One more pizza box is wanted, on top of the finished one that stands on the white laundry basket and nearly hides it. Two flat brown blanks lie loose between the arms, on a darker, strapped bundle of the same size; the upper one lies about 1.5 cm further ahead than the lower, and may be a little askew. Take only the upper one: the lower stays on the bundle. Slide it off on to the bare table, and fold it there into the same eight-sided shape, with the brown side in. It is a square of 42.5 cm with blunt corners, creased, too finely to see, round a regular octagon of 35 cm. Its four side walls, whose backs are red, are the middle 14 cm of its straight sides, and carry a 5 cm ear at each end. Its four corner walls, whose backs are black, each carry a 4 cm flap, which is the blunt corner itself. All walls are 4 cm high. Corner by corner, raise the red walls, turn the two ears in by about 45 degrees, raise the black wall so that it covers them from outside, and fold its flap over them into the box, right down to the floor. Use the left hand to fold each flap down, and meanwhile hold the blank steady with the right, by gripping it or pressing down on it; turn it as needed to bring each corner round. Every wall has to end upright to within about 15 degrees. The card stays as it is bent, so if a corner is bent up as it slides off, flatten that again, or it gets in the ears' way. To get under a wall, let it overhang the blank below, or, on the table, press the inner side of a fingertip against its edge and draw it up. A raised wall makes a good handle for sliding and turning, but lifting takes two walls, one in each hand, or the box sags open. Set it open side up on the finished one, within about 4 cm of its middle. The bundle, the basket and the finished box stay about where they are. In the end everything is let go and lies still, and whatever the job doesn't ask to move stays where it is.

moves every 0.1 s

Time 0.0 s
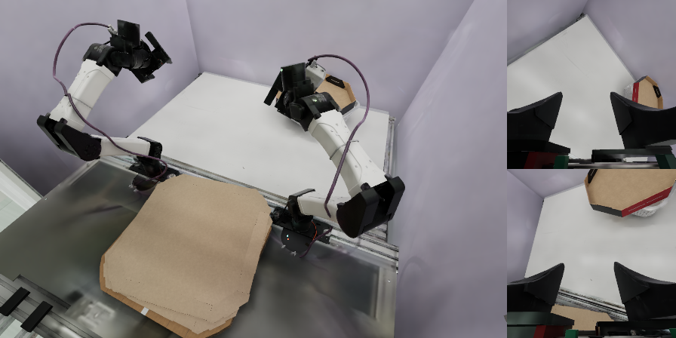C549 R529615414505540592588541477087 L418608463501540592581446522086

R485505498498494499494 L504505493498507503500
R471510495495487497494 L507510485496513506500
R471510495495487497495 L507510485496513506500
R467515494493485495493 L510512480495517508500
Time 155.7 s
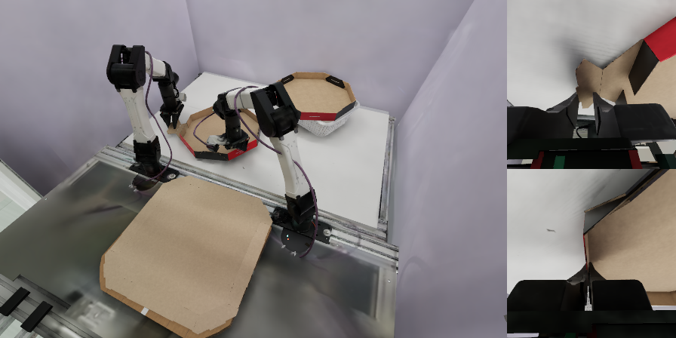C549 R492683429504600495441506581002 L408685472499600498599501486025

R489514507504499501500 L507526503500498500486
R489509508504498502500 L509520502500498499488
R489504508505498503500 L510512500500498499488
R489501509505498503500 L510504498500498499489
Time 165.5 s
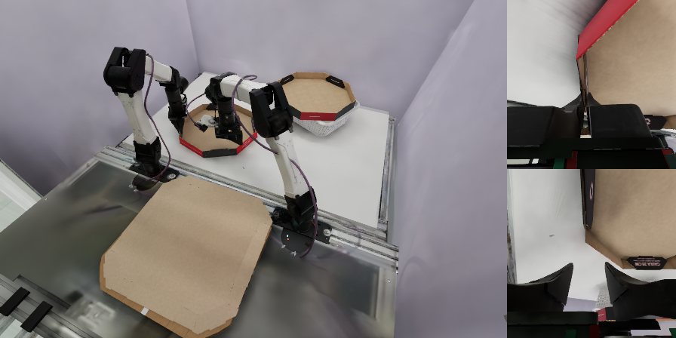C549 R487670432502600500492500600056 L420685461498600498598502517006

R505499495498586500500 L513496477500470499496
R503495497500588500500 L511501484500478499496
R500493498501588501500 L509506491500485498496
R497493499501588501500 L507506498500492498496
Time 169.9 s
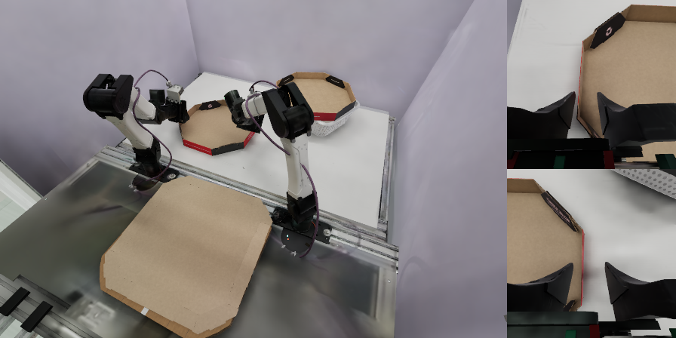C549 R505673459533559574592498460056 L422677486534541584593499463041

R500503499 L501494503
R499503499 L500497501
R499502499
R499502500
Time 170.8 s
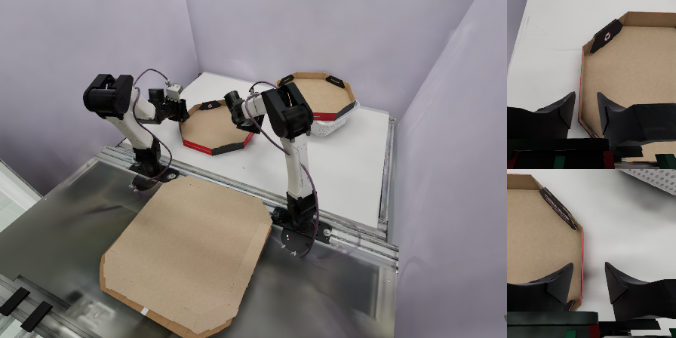C549 R504675458533561572592497460056 L421677487535540585592499462041

R484525499500504500489 L494514514499504500500
R490522499501503499488 L499514512501503500500
R500511502503504499487 L504509508503503500500
R504503505505504499495 L504505506504503500500
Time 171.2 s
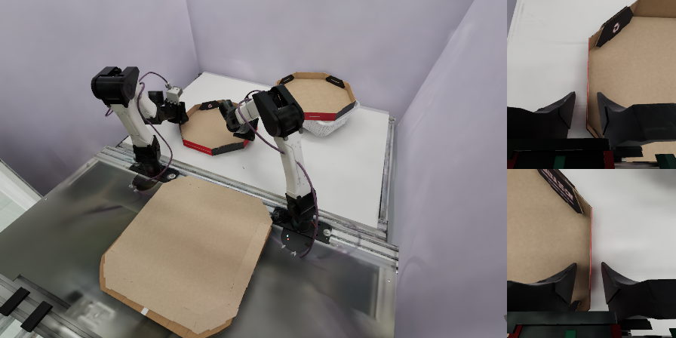C549 R499683457533563570592496461043 L419682490536542583592498461041

R505500505505504499493 L503502503503502500500
R505499504504503499495 L503502500
R506499502504503499500 L503503498
R506498502503503498500 L502504497
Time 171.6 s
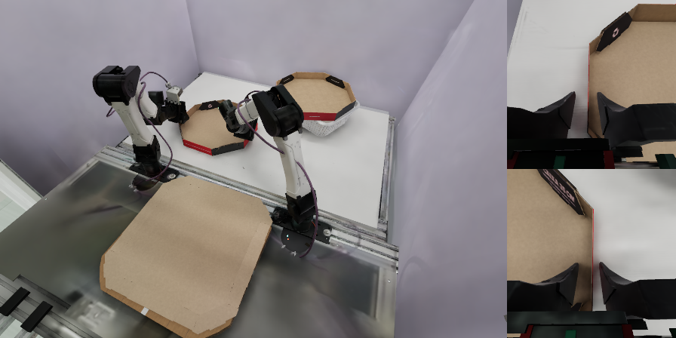C549 R499684457533563571592498460038 L420681491537539584592499460041

R506498502503503498500 L502505497
R507499501503503498500 L502506497
R506499501502502498463 L502506497498501500460
R505501500502502498463 L502505497499501500460
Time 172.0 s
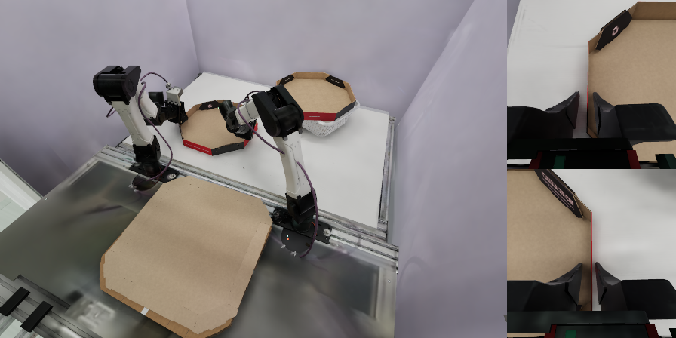C549 R500683458534561572591498458013 L420682491537540584592499460015

R504501499501501499477 L501502498499501500474
R502500499 L502502498
R502500499 L502502498
R502499499 L502502498
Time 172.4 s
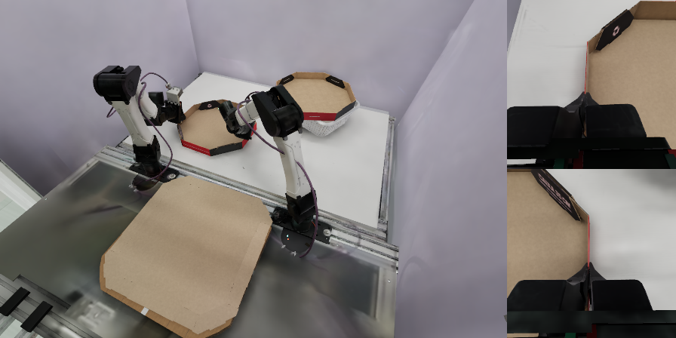C549 R500683458535560572591499458002 L420682491536540584592499461002

R502499499 L502502498
R502499499 L502502498
R502493499 L502496498
R502487499 L502490498
R502477499 L502479498
R500466500 L502469500
R499455501 L501460504
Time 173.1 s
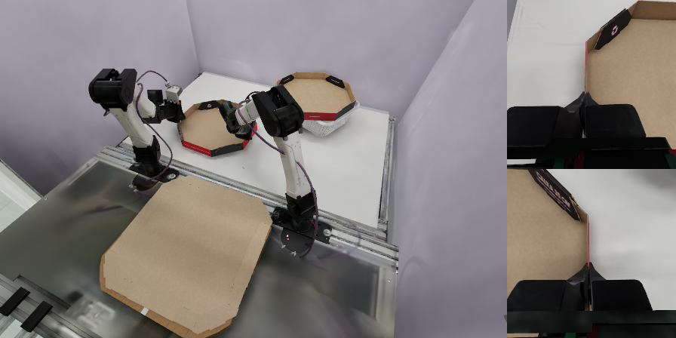C549 R501682457536561571590496458001 L420679489538542583591497460002

R498445504 L500456507
R497454503 L500467507
R497467502 L499480505
R496480500 L499491504
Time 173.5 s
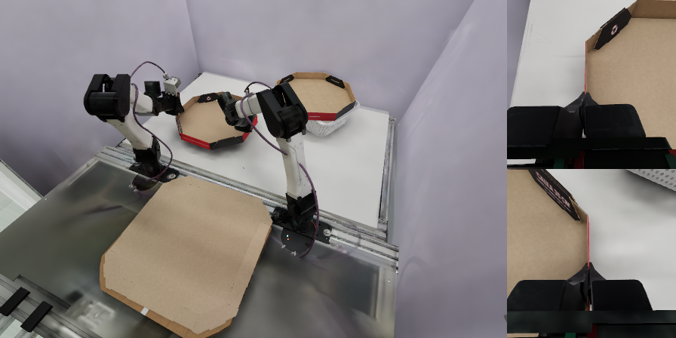C549 R501674457537560571590495457001 L421671490539541582591497459002

R496484501 L499493504
R495483503501499503500 L498490506503498501500
R495483504502499503500 L497489507503498501500
R494486504502499503500 L497489508504498501500
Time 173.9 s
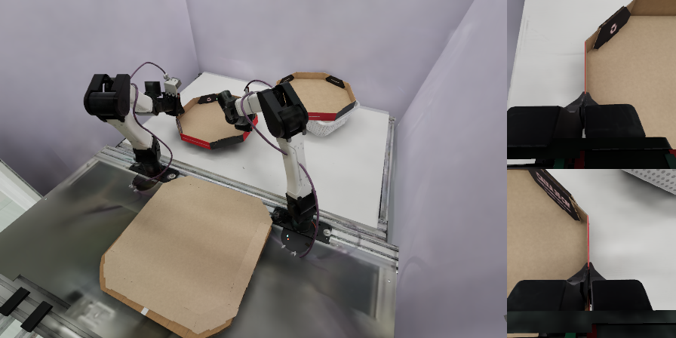C549 R501672457537560571590494457002 L421671489539542582591497458001

R494490503502499503500 L497489507503498501500
R495496502501499503500 L497492505502497500500
R497501501 L498495503502497500500
R497503501 L498497503
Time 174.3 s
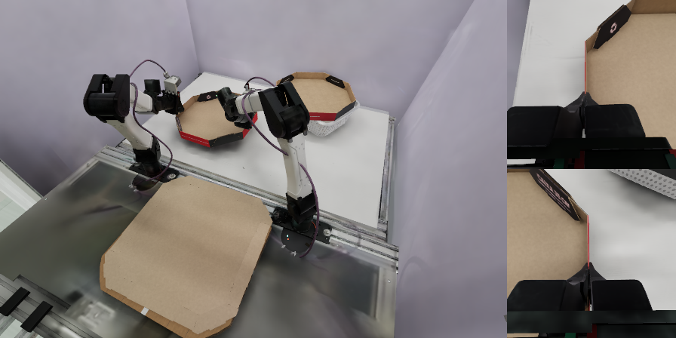C549 R501669458537559572590496457001 L421670490539541582591499458001

R497503501 L498498503
R496503500 L498498503
R497503500 L499498502
R497503500 L499498502
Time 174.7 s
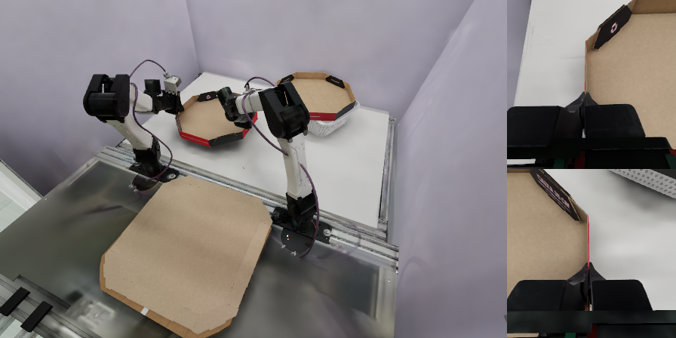C549 R501669458536559572590497457001 L420670490538541583591499459001

R499503500 L500498502
R499503499 L500498501
R499503499 L501498501
R500503498
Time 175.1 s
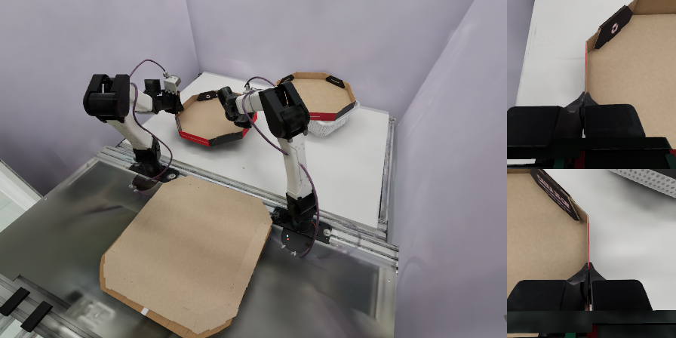C549 R500669458536559572590498457001 L420669491537541583591500460001

R500503498
R500503498
R500503498
R500503498
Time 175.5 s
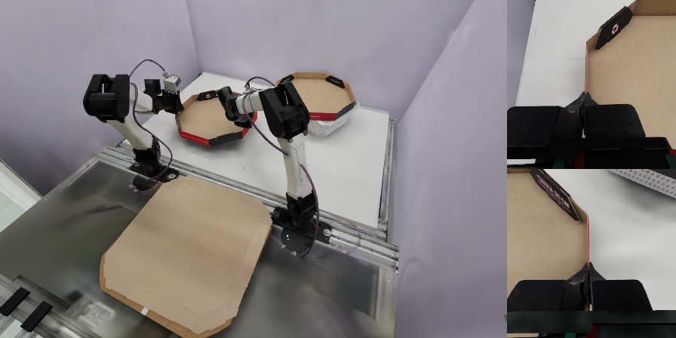C549 R500669459536559572590498457001 L420669491537540584592499460001

R500503498
R501503498
R501503498
R503481499 L502480500
R506460499 L505459500
R508439500 L507439501
R510424502 L509426503
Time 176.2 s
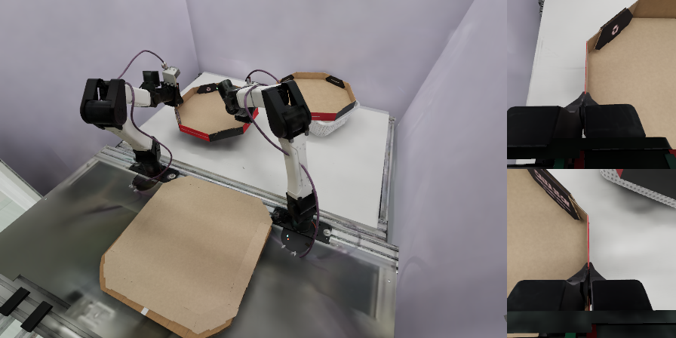C549 R502659460537559572590498456002 L422656493538536585591501459002

R519425501 L517436501496500500500
R528435500498498498500 L525451499492499500500
R537459501496497497500 L533475498489498500500
R540474503496496498500 L537491499489498501500
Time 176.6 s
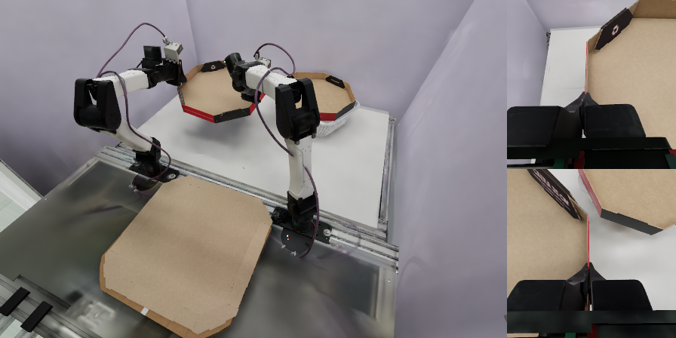C549 R511640462537558572589499455002 L431635496539532586591502458002

R538485504496496498500 L535502500489497501500
R537490507498495499500 L535507503491497502500
R538494509499495499500 L536506504493497502500
R539497511501496499500 L536506506494497502500
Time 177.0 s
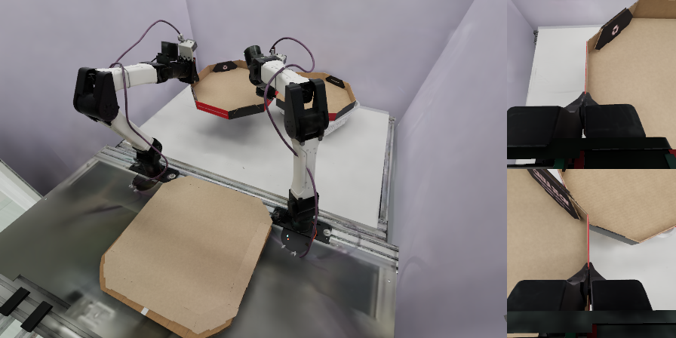C549 R524638463537562569589497455001 L445635497539537584591500458002

R539496513502495499500 L536504508496497502500
R539495515503495499500 L536501510497497502500
R539492516504495498500 L536500511498497502500
R539491517505495498500 L537498511499497502500
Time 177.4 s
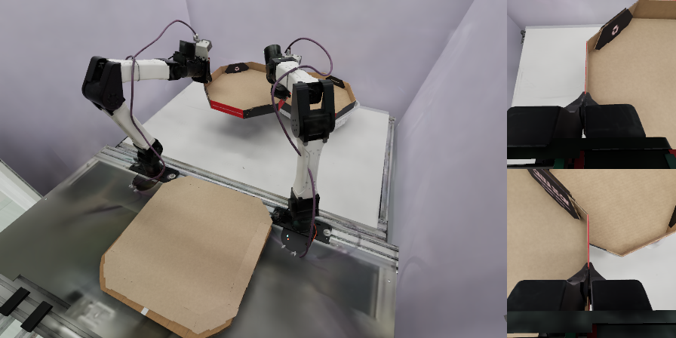C549 R538640465536564568589497455001 L458637499539540583591499458002

R539491517505495498500 L538498512500497502500
R540491517505496498500 L537499511500497502500
R540491517505495498500 L538499511500497502500
R540492518505495498500 L538499512499497502500
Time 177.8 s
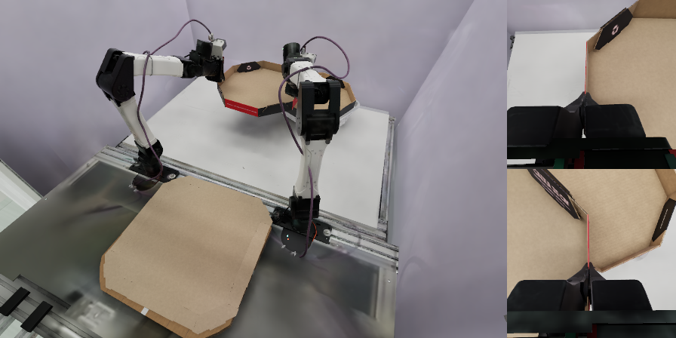C549 R552639468536564568589497455001 L472637502539539583591499458002

R539493518505495498500 L537498512499497502500
R538494520504495498500 L537499512499497503500
R539496521503494498500 L535501512499496504500
R538497522503494498500 L533503512499495504500
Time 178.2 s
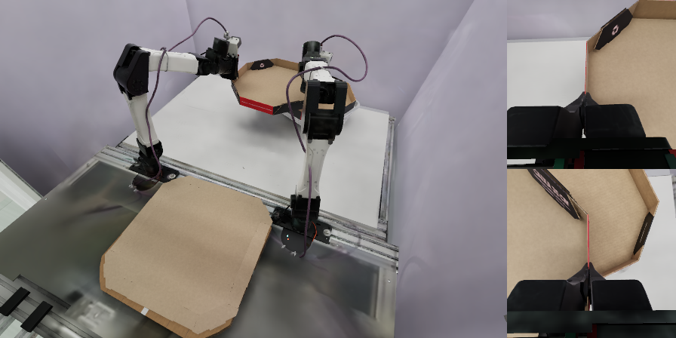C549 R567639470537563569589498454001 L488636505540538583590498457002

R539498523502494498500 L532504512498495504500
R539498522502494498500 L533504511498495504500
R538497522502494499500 L532503512498495504500
R539498521502494499500 L533503511498495504500
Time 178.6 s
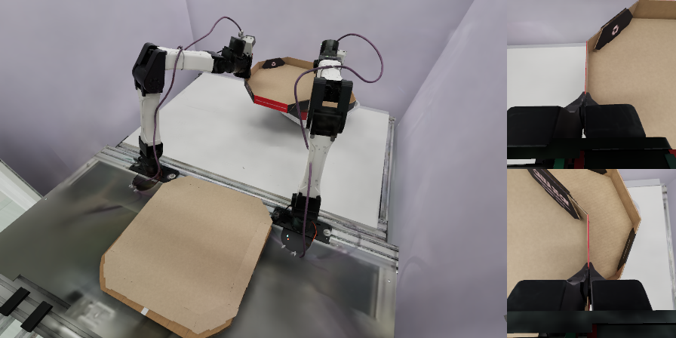C549 R581639474536562569589498455001 L501636509540538584591498458002

R539499520502494499500 L533504510498495504500
R537500519502494499500 L532505510498495505500
R537501519501494499500 L532508509497495505500
R537502519501494499500 L532510510497495505500
